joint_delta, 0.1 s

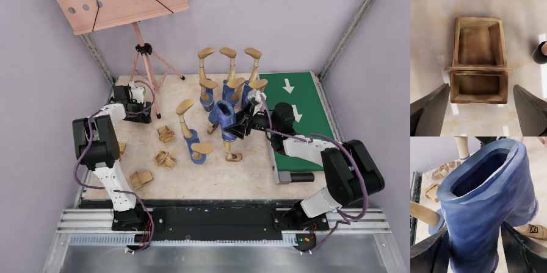R joints 20 90 40 50 -55 17, 316 -43 200, 27 96 1, 92 -25 -29, 59. L joints 9 115 76 -17 12 16, 466 356 31, 57 -12 -81, -19 -98 1, 76. Camera -117 19 860, 50 3 -87, 0 -100 -4

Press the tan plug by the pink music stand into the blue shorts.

R500500498489508486460 L500497499520511510501
